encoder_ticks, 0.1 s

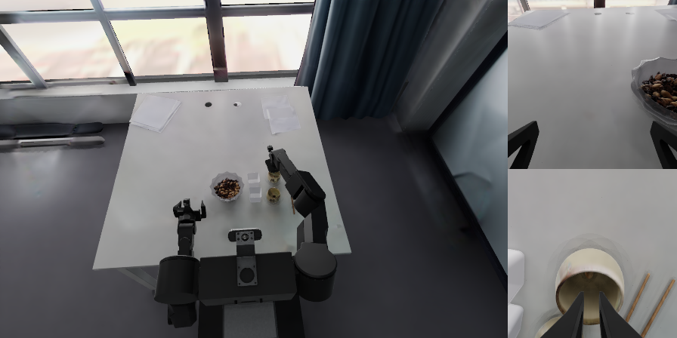R joints -62 11 62 -32 -57 -3 72, 627 -172 75, 10 1 -99, 26 -96 1, 14. L joints -6 -8 4 107 7 -2 -32, 433 254 126, 94 0 -34, -1 -100 -3, 99. Camera -176 -9 1321, 55 -3 -83, -6 -100 0
1346,2176,2750,1678,1400,2016,2868,14,1981,1957,2088,3266,2129,2023,1689,99

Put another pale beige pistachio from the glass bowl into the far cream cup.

1342,2204,2746,1582,1398,1989,2896,14,1981,1957,2088,3266,2129,2023,1689,99
